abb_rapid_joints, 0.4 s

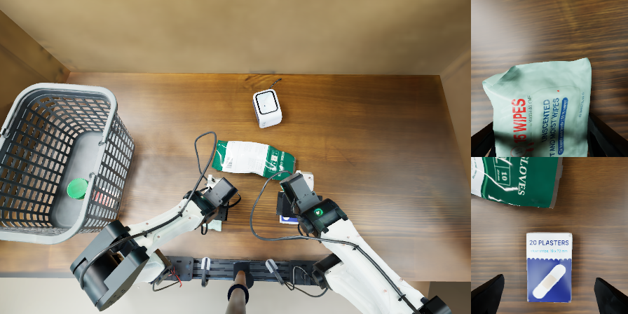R joints 31 65 39 -48 11 32, 206 -165 94, 34 -2 -94, -5 -100 0, 89. L joints -42 87 37 -32 -8 -35, 196 101 18, 20 0 -98, -14 -99 -3, 67. Camera 55 7 898, 35 2 -94, 3 -100 -1
T_ROB_R: MoveAbsJ [30.6,64.7,38.7,-47.8,10.9,32.0], vmax, fine, tool0;
T_ROB_R: g_MoveTo 88.9;
T_ROB_L: MoveAbsJ [-42.4,86.7,37.2,-32.5,-8.3,-34.6], vmax, fine, tool0;
T_ROB_L: g_MoveTo 66.8;

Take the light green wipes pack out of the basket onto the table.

T_ROB_R: g_MoveTo 89.3;
T_ROB_L: MoveAbsJ [-42.7,86.5,36.9,-28.7,-9.1,-34.3], vmax, fine, tool0;
T_ROB_L: g_MoveTo 61.9;
